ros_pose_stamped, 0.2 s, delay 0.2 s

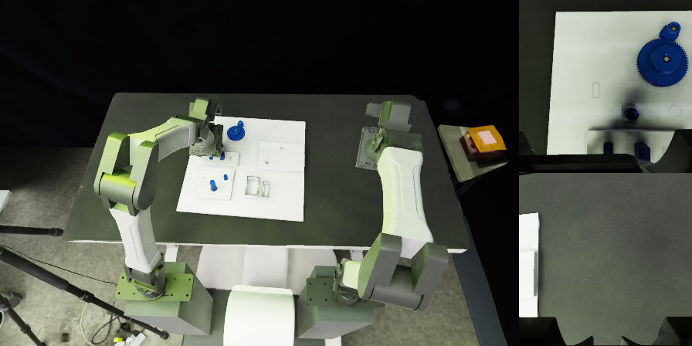R 290 -305 168, 56 -10 -83, -18 -98 0, 29. L 407 150 32, 49 1 -87, -4 -100 -3, 47. Camera -172 -42 878, 52 3 -85, 3 -100 -1
right_pose: {position: {x: 0.2896, y: -0.3055, z: 0.1684}, orientation: {x: 0.952, y: -0.085, z: 0.294, w: 0.025}}
right_gripper: {position: 0.0290}
left_pose: {position: {x: 0.4071, y: 0.1504, z: 0.0324}, orientation: {x: -0.967, y: 0.024, z: -0.253, w: 0.011}}
left_gripper: {position: 0.0472}

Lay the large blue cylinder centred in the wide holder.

right_pose: {position: {x: 0.2897, y: -0.3053, z: 0.1685}, orientation: {x: 0.952, y: -0.084, z: 0.294, w: 0.025}}
right_gripper: {position: 0.0289}
left_pose: {position: {x: 0.4003, y: 0.1734, z: 0.0820}, orientation: {x: -0.963, y: 0.007, z: -0.270, w: -0.003}}
left_gripper: {position: 0.0470}
